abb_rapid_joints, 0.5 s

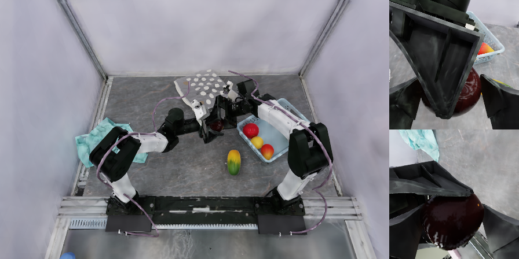R joints 22 98 73 -31 -44 32, 310 -44 178, 13 79 -60, 13 -61 -78, 83. L joints -38 99 45 51 37 2, 301 -56 181, 26 -96 -5, -97 -26 1, 89. Camera -165 16 950, 50 2 -87, 0 -100 -3
T_ROB_R: MoveAbsJ [21.8,98.3,73.1,-30.6,-44.4,31.7], vmax, fine, tool0;
T_ROB_R: g_MoveTo 82.6;
T_ROB_L: MoveAbsJ [-38.5,99.4,44.5,50.8,37.1,1.8], vmax, fine, tool0;
T_ROB_L: g_MoveTo 89.0;

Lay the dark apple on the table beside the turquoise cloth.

T_ROB_R: g_MoveTo 76.3;
T_ROB_L: MoveAbsJ [-38.5,99.3,44.8,49.9,37.1,2.2], vmax, fine, tool0;
T_ROB_L: g_MoveTo 69.1;
